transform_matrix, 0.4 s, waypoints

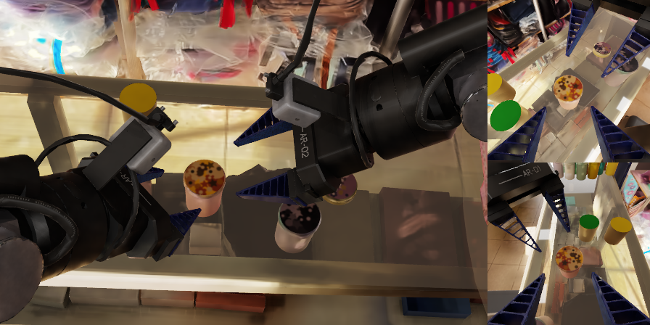R 357 136 97, 0 81 -58, 100 -1 0, 65. L 331 211 84, 51 -62 -60, -77 -64 0, 63. Camera -1 203 738, 49 -9 -87, -5 -100 8
right matrix: 0.002 1.000 0.005 0.357 0.582 -0.005 0.813 0.136 0.813 0.001 -0.582 0.097; gripper: 0.065
left matrix: 0.378 -0.770 0.513 0.331 -0.461 -0.638 -0.617 0.211 0.803 -0.003 -0.596 0.084; gripper: 0.063

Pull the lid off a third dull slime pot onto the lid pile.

right matrix: 0.003 1.000 0.008 0.359 0.584 -0.008 0.812 0.173 0.812 0.002 -0.584 0.066; gripper: 0.066
left matrix: 0.380 -0.771 0.510 0.355 -0.461 -0.636 -0.618 0.179 0.802 0.000 -0.598 0.019; gripper: 0.064
